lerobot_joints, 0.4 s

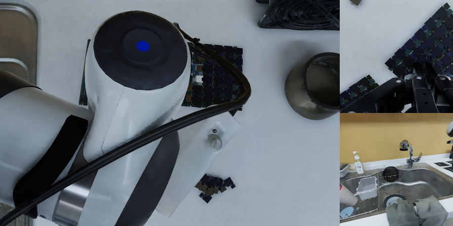R joints -19 21 -4 -111 1 131 -71, 560 -229 35, -5 0 -100, -73 68 4, 8. Camera 453 -208 699, 23 -13 -97, -3 -99 12
{"j1.pos": -18.5, "j2.pos": 21.4, "j3.pos": -3.5, "j4.pos": -111.5, "j5.pos": 1.4, "j6.pos": 130.8, "j7.pos": -70.8, "grip.pos": 9}

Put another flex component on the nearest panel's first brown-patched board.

{"j1.pos": -19.9, "j2.pos": 17.6, "j3.pos": 0.9, "j4.pos": -116.5, "j5.pos": 0.7, "j6.pos": 134.3, "j7.pos": -91.3, "grip.pos": 0}
